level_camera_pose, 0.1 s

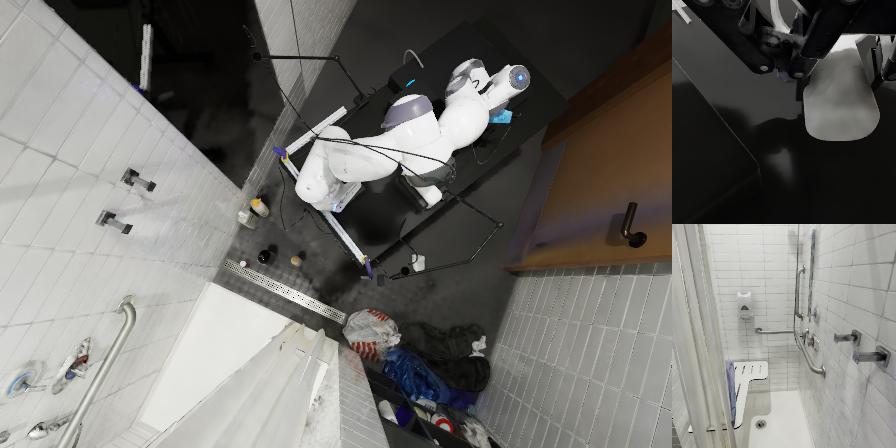R 530 1166 693, 1 94 34, 100 0 -2, 39. Camera 1770, 0 98 18, 100 0 0
R632792423501594534600500498039

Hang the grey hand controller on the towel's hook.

R634783420503594534600500491000
